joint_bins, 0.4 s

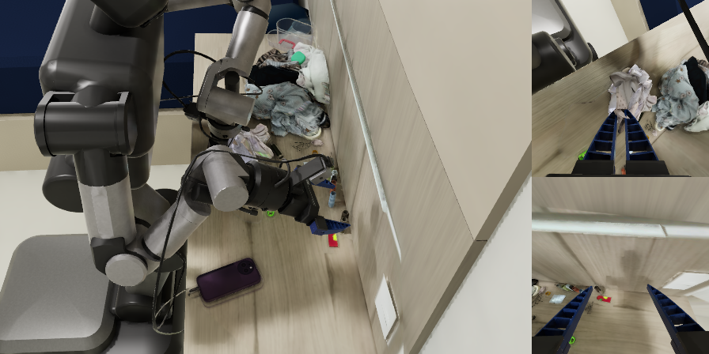R joints -6 -18 -3 -141 162 -80 97, 444 -216 261, 83 13 -54, 15 -99 -1, 102. L joints -104 26 -108 -116 -87 -78 8, 205 124 127, -3 46 -89, 45 80 40, 11. Camera 255 -863 1149, 4 64 -77, 100 -6 0

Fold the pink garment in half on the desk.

128 128 128 128 128 128 128 255 125 126 127 125 134 131 127 0
